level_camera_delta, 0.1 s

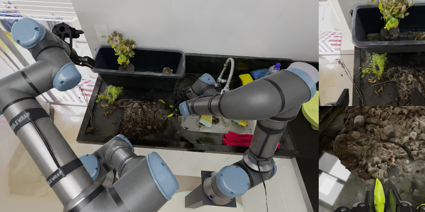R 100 963 566, -54 82 -19, -34 0 94, 32. L -323 550 555, 2 86 50, 100 3 -9, 87. Camera 993, 1 84 54, 100 -1 0

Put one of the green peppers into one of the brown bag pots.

R495510498500500500491 L500500500500500500501
